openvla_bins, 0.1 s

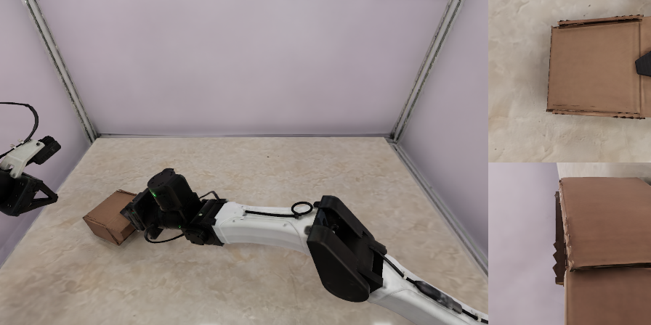R -279 116 623, -89 3 45, 28 82 50, 1. L -389 70 527, 24 30 92, 91 27 -33, 0. Camera 580, 0 -76 -65

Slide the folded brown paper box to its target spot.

128 128 128 129 128 128 0 128 128 128 128 128 128 0
